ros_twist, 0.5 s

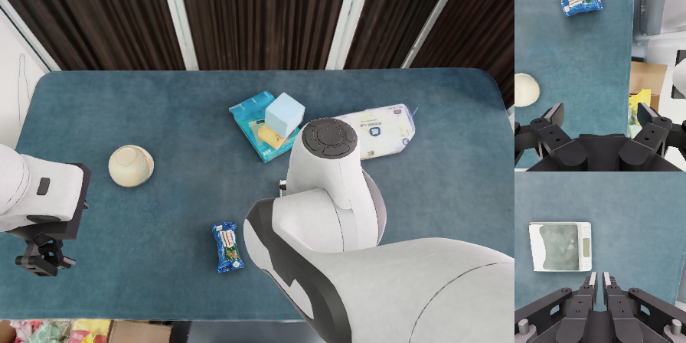R 412 -133 147, 0 1 -100, -100 -4 0, 8. L 328 247 310, -1 -1 -100, -100 -1 1, 85. Camera 183 -54 856, 43 2 -90, 2 -100 -1

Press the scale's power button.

right_twist: {linear: {x: 0.045, y: 0.058, z: -0.163}, angular: {x: 0.00, y: 0.00, z: 0.00}}
right_gripper: {position: 0.000}
left_twist: {linear: {x: 0.000, y: 0.000, z: 0.000}, angular: {x: 0.00, y: 0.00, z: 0.00}}
left_gripper: {position: 0.085}
